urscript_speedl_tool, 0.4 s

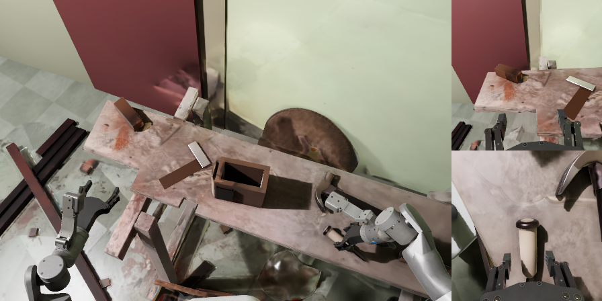R 353 1127 310, -21 96 17, 63 0 78, 49. L -329 987 408, 23 24 94, 97 1 -24, 72. Camera 1171, 1 88 47, 100 -1 0

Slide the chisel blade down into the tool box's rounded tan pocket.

speedl(in_tool([-0.001, 0.003, 0.042, 0.00, 0.00, 0.00]), a=5) # right
rq_move(86) # right
speedl(in_tool([0.000, 0.000, 0.000, 0.00, 0.00, 0.00]), a=5) # left
rq_move(0) # left
